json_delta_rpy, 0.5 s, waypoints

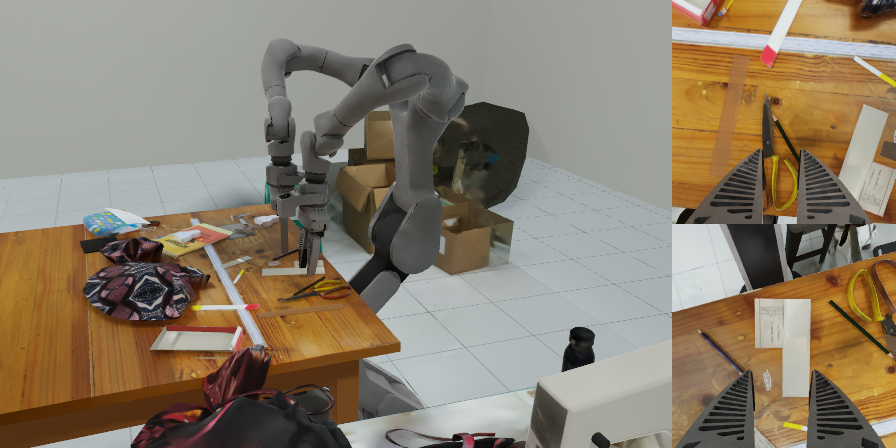R 391 -8 79, 0 0 -100, 26 97 0, 75. L 379 168 76, 10 0 -99, 8 -100 1, 46. Camera 872 1751 803, -32 -88 -34, -94 34 0

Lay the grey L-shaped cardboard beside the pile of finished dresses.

{"right": {"position": {"x": 4.9, "y": -75.8, "z": 26.9}, "rotation": {"roll": -0.1, "pitch": -0.2, "yaw": -0.1}, "grip": 0.64}, "left": {"position": {"x": 6.6, "y": -62.3, "z": 3.3}, "rotation": {"roll": 0.2, "pitch": 2.9, "yaw": -8.2}, "grip": 0.48}}
